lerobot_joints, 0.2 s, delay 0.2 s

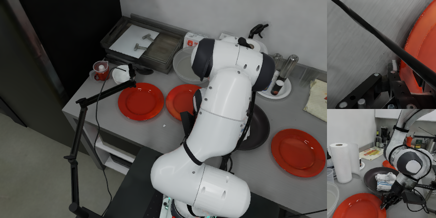R joints 3 48 7 -123 151 161 -92, 471 121 28, 39 31 -86, 68 53 50, 30. Camera -210 11 1162, 50 21 -84, 40 -92 0
{"j1.pos": 3.3, "j2.pos": 48.3, "j3.pos": 7.1, "j4.pos": -122.5, "j5.pos": 151.4, "j6.pos": 160.9, "j7.pos": -91.7, "grip.pos": 33}

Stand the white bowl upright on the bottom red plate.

{"j1.pos": 3.4, "j2.pos": 48.0, "j3.pos": 7.0, "j4.pos": -122.8, "j5.pos": 151.7, "j6.pos": 160.2, "j7.pos": -92.0, "grip.pos": 33}
